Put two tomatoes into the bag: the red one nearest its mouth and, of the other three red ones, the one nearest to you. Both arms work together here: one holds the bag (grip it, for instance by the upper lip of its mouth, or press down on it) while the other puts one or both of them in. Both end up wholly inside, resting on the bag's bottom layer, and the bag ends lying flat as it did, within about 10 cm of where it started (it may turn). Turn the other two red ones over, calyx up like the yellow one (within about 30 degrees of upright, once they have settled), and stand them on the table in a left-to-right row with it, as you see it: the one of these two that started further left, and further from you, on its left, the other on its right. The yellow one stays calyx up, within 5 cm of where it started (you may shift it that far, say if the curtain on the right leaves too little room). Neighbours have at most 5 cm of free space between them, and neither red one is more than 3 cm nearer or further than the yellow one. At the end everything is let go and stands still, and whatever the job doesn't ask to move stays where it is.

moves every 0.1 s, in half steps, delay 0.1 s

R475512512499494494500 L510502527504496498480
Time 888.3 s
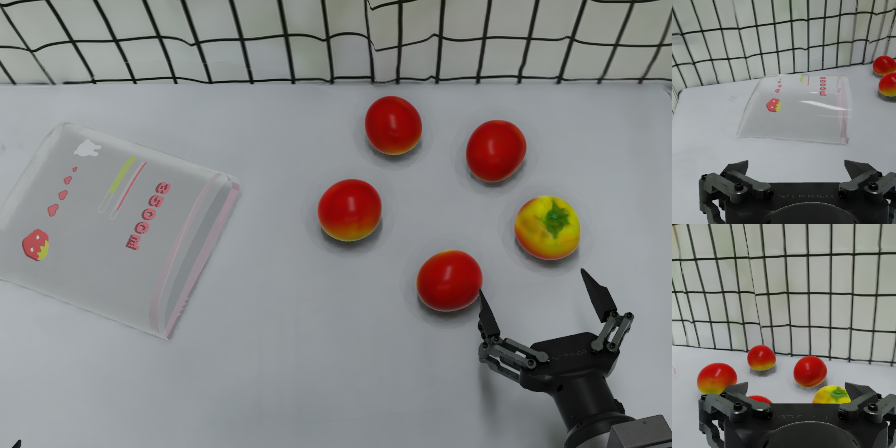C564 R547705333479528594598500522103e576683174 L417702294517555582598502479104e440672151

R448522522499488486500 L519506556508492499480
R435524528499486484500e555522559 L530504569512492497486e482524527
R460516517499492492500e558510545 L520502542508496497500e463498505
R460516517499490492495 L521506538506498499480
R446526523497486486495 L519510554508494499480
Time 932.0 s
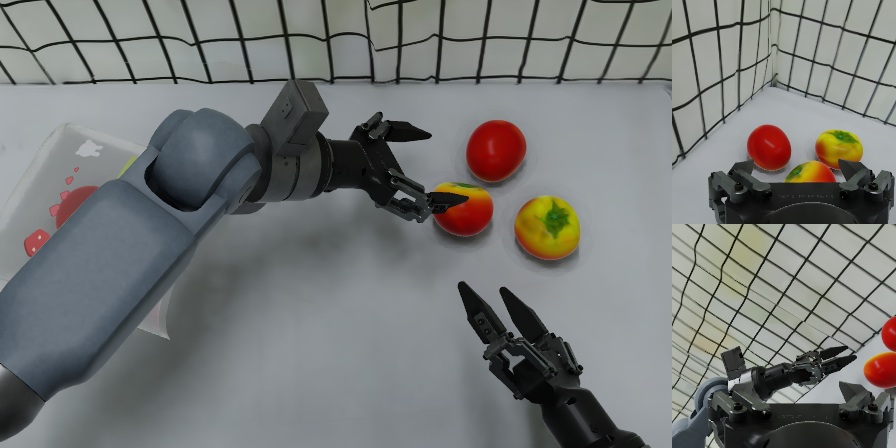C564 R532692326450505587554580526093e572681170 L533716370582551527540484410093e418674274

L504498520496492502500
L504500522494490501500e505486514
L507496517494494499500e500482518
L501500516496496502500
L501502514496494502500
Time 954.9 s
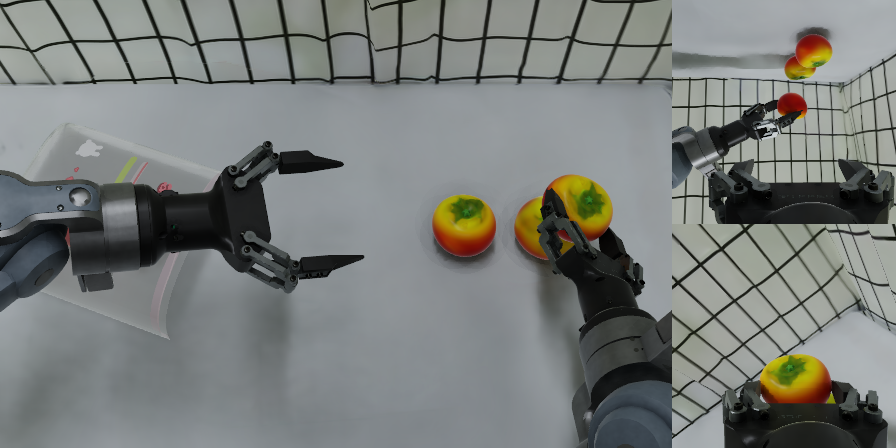C564 R565710354504545589582550472074e587693202 L505680338595523520480497598093e377644254

R547516512489512485490e513504533
R547520512489512483490
R561526515486516479490
R547522512487512485490
R541528514491512487490
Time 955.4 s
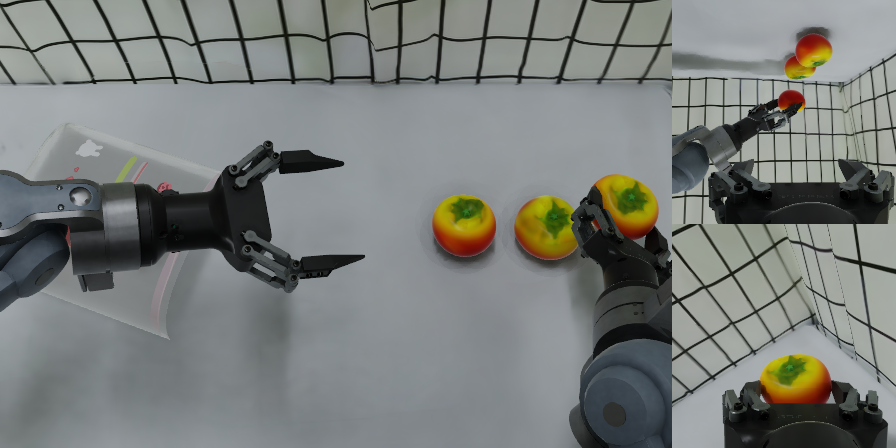C564 R578714357522552582584533457074e587695211 L505680338595523520480497598093e377644254

R547542516489514485490e509502537
R535562517491508491490e512498529
R522568520496502496490
R511562511
R508548505
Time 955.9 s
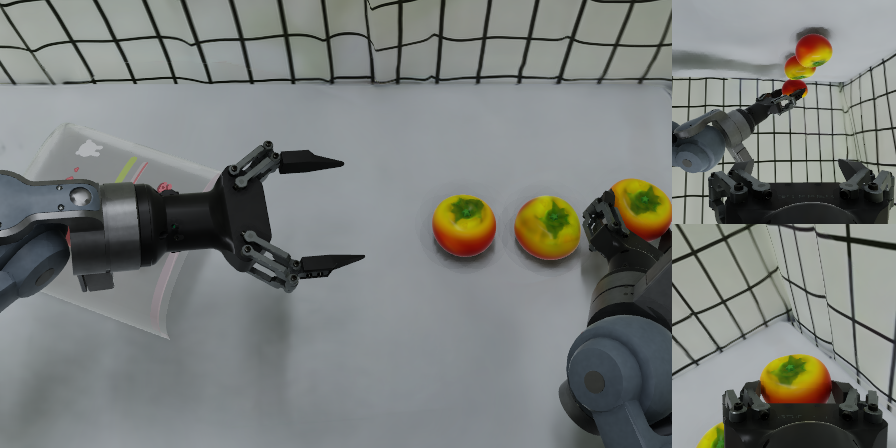C564 R585726361531554578583525450074e588696216 L505680338595523520480497598093e377644254

R504524502
R502510500
R500502500500500500514
R500502500500500500512
R500502500500500500510
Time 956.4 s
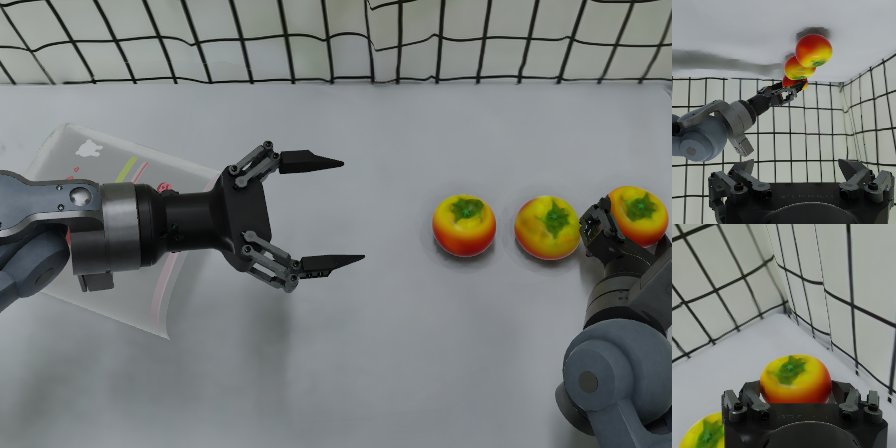C564 R586730362531554578583524450083e588696216 L505680338595523520480497598093e377644254

hold
hold
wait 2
R492482479
R484462458
R480446452
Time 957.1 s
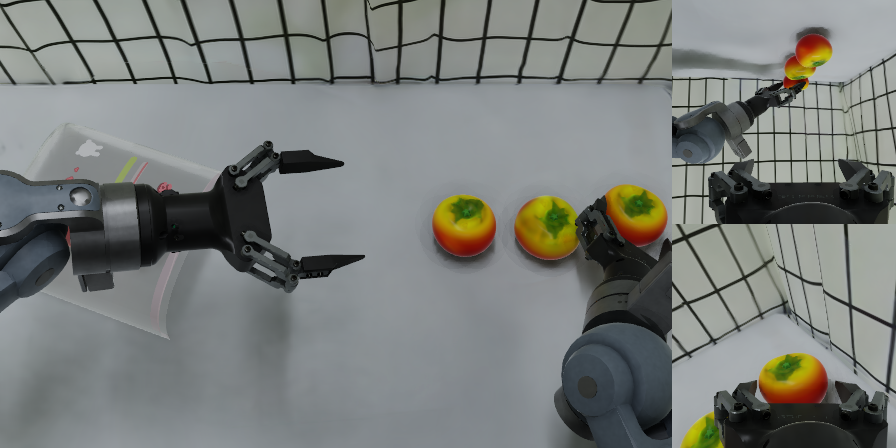C564 R584727358531554578583524450085e588695214 L505680338595523520480497598093e377644254

R485444461
R490456473
R493462483500500500508
R497466486500500500508
R499466490502502500506
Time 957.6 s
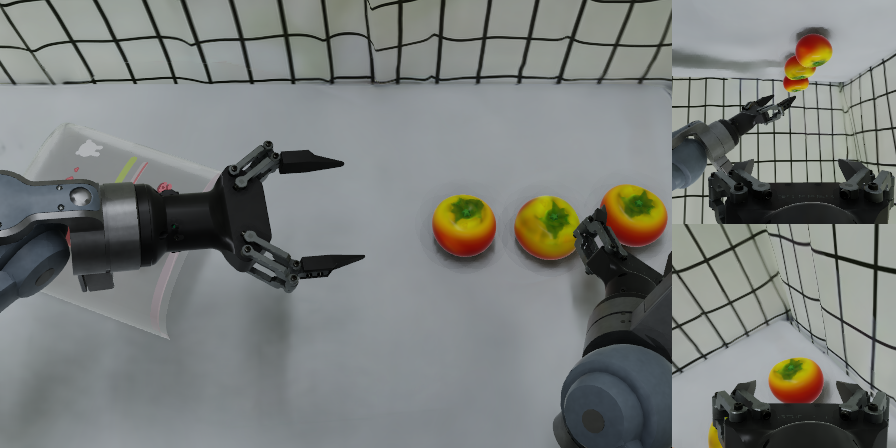C564 R581717352531554578583524450089e588695210 L505680338595523520480497598093e377644254

R501476490
R499480492e520492506
R501484494e526490506
R500482498
R498484498
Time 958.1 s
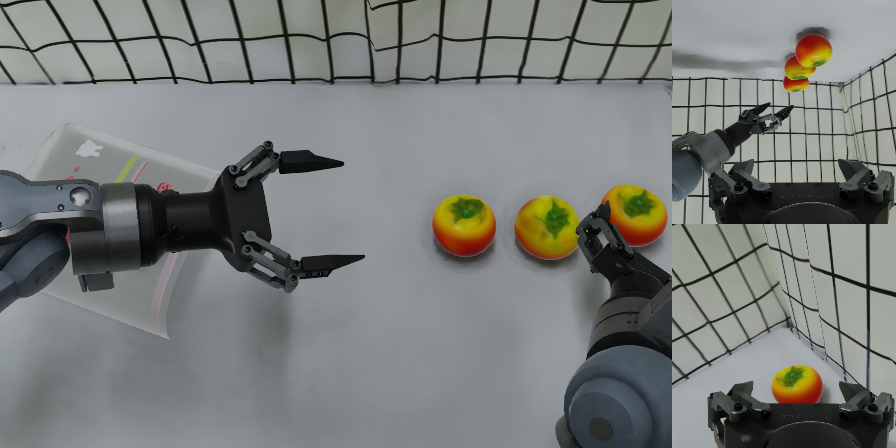C564 R581712350532554578583525450093e590694210 L505680338595523520480497598093e377644254

R498486496
R500486496
R500488496e522492506
R502492498e522492506
R502496500
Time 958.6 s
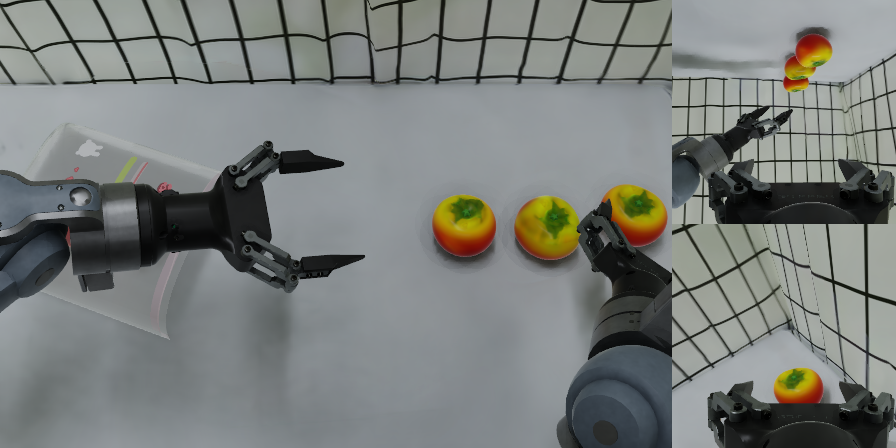C564 R581709349532554578583524450093e592693211 L505680338595523520480497598093e377644254

hold
hold
hold
hold
hold
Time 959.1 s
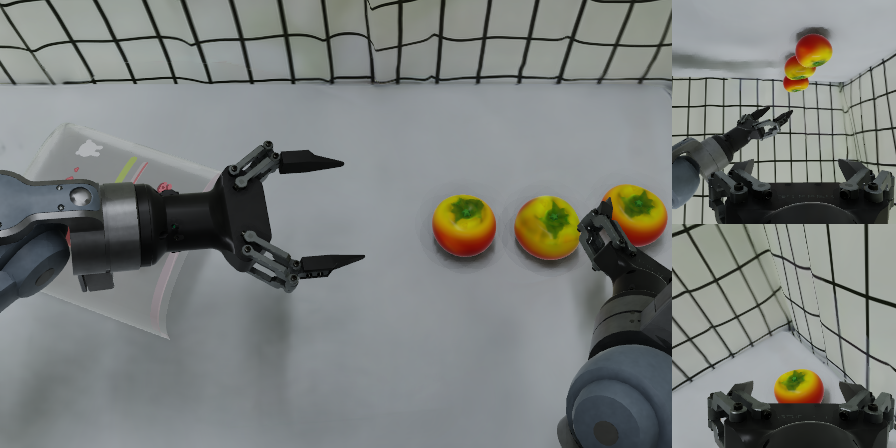C564 R580709349532554578583525450093e593693211 L505680338595523520480497598093e377644254

hold
hold
hold
hold
hold
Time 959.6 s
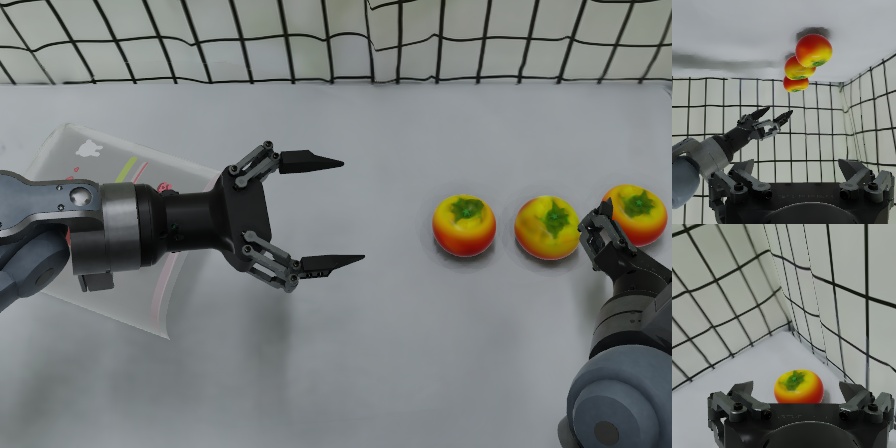C564 R581709349532554578583524450093e593693211 L505680338595523520480497598093e377644254

hold
hold
hold
hold
hold
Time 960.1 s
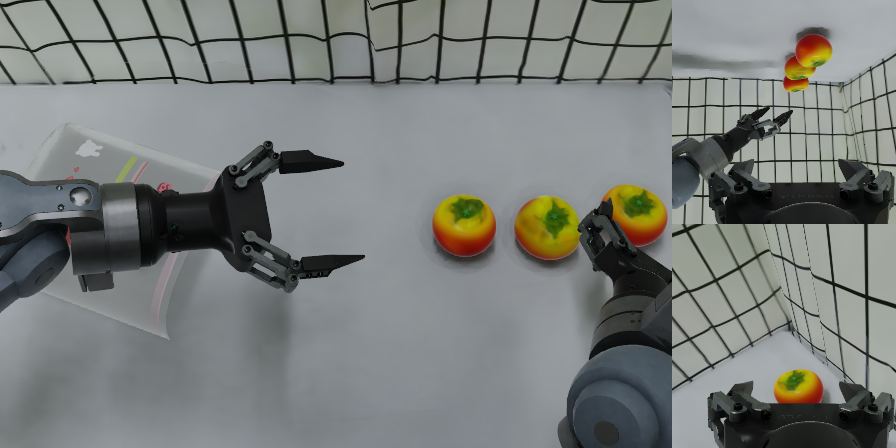C564 R581709349532554578583524450093e593693211 L505680338595523520480497598093e377644254

done
